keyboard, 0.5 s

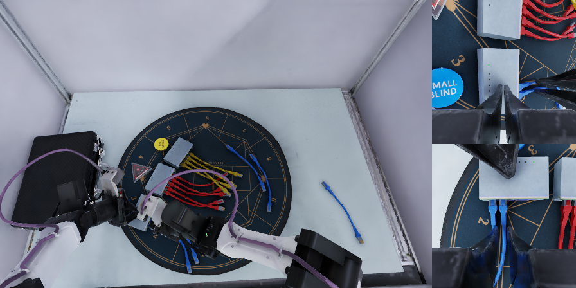R -141 799 155, -74 63 25, 32 0 95, 12. L -220 792 193, 57 66 49, 82 -51 -27, 0. Camera 837, 2 88 47, 100 -2 0

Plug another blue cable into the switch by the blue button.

R> d38 r27 w40 e3 j1 x1
